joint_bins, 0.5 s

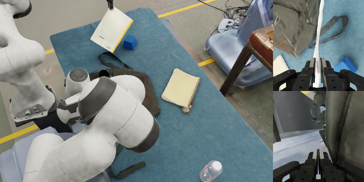R joints 158 -43 -114 -153 -67 157 -15, 139 123 34, -23 21 -95, 92 -27 -28, 2. L joints -91 -80 78 -92 45 74 125, 511 446 293, -15 -52 -84, 2 85 -53, 8. Camera 172 -516 1048, 25 48 -84, 89 -45 0

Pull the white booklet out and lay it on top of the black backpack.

115 115 134 131 119 114 127 0 128 128 128 128 128 128 128 0
